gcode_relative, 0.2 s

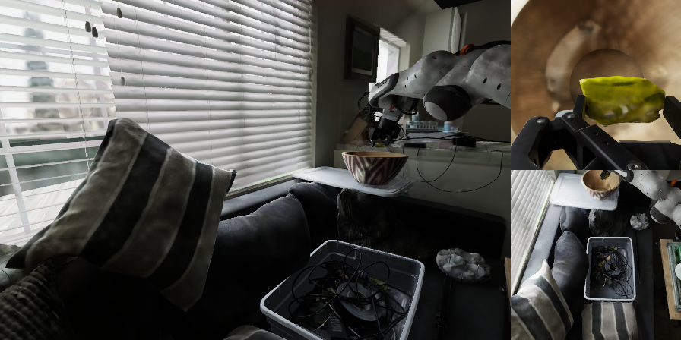R 595 -640 236, 34 -26 -90, -61 -79 0, 76. Camera 211 690 392, 66 -72 -21, -74 -67 -3

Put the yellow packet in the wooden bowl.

G91 G1 X3.2 Y-2.6 Z-24.1 A0.0 B0.0 C0.0 S35.9
